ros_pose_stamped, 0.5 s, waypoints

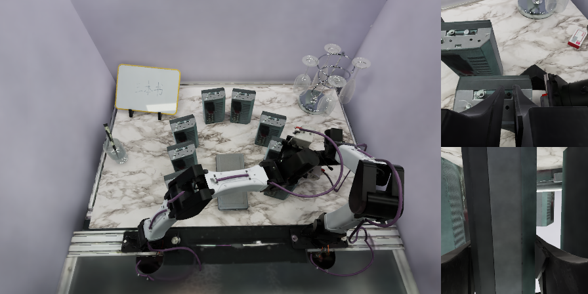R 293 -200 103, 25 74 -62, -94 33 1, 59. L 292 -204 191, 92 -31 -25, -33 -94 -2, 13. Camera -146 61 940, 50 -1 -87, -2 -100 1
right_pose: {position: {x: 0.2929, y: -0.2001, z: 0.1028}, orientation: {x: -0.518, y: 0.736, z: 0.257, w: 0.352}}
right_gripper: {position: 0.0590}
left_pose: {position: {x: 0.2918, y: -0.2041, z: 0.1906}, orientation: {x: 0.780, y: -0.137, z: 0.603, w: 0.094}}
left_gripper: {position: 0.0133}

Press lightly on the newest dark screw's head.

right_gripper: {position: 0.0479}
left_pose: {position: {x: 0.2929, y: -0.2004, z: 0.1910}, orientation: {x: 0.779, y: -0.132, z: 0.606, w: 0.093}}
left_gripper: {position: 0.0141}
